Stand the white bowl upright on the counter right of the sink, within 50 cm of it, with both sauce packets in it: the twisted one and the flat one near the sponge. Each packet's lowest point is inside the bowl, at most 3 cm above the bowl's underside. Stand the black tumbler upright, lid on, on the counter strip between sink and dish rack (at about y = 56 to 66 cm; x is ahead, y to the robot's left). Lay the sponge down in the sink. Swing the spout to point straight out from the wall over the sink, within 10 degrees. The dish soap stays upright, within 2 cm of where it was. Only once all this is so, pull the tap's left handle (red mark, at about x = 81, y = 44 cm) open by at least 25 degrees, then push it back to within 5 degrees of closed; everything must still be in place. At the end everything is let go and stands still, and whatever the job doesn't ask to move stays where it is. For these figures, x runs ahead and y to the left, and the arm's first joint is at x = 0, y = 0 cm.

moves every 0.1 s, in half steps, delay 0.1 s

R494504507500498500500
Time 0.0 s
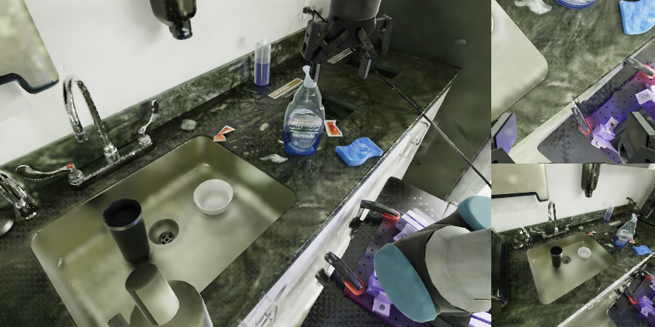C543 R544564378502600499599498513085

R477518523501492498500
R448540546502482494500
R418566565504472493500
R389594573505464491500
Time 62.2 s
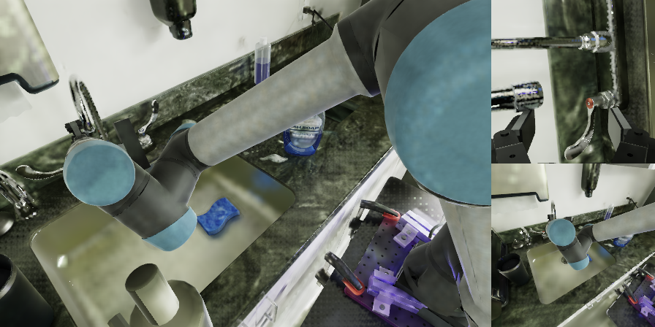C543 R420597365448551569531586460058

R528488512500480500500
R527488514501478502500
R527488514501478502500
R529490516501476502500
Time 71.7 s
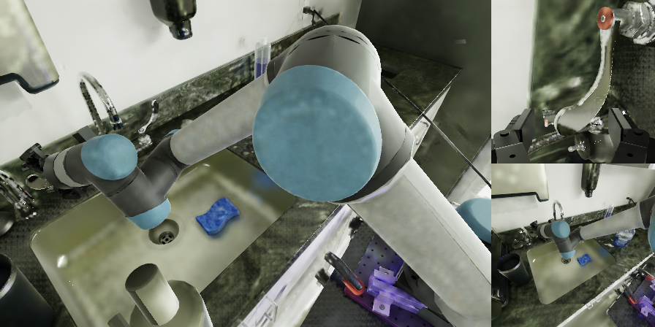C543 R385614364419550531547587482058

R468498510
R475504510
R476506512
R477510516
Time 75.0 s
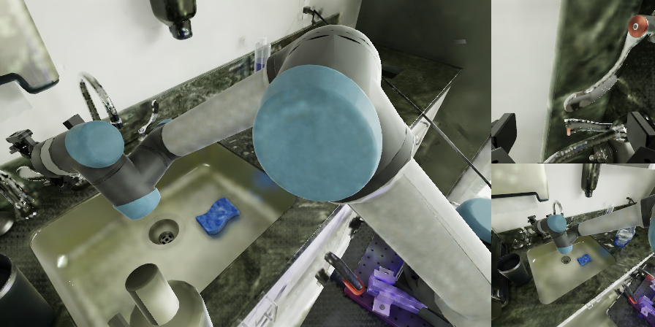C543 R382609367420550533546586480085

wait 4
R521486477
R574456427
R627434385
R625440393
R569468444
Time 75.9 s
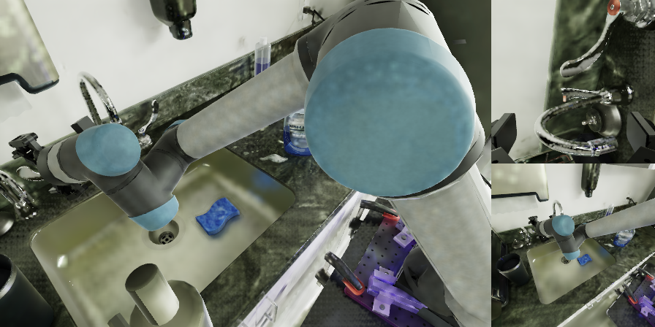C543 R396601354420550533546586480085

R518492486
hold
hold
hold
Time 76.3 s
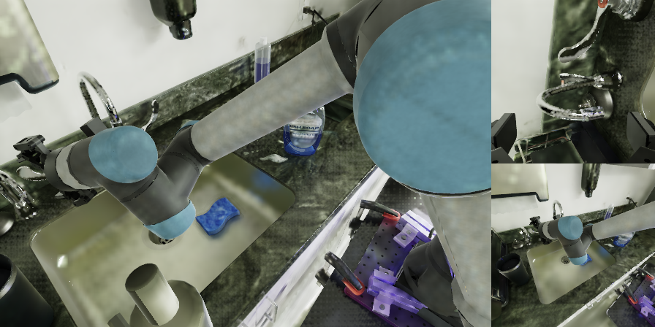C543 R402598349420550533546587480085

hold
hold
hold
hold
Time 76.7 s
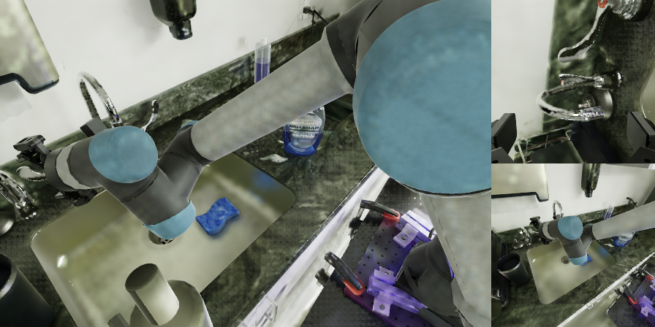C543 R402598349420550533546587480085

hold
hold
hold
hold
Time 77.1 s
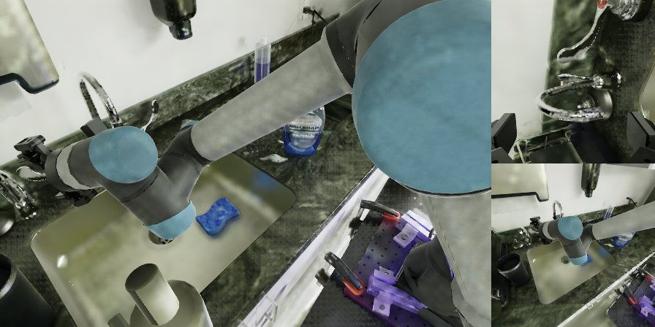C543 R402598349420550533546587480085

hold
hold
hold
hold
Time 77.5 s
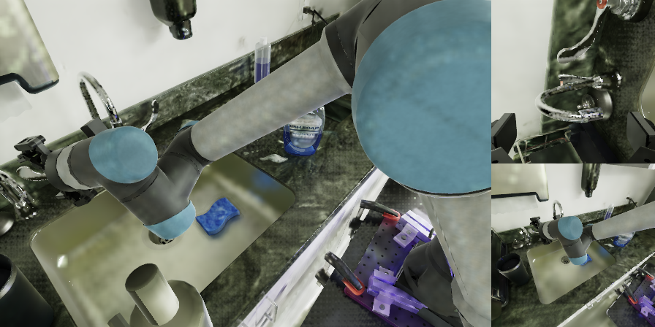C543 R402598349420550533546587480085

done
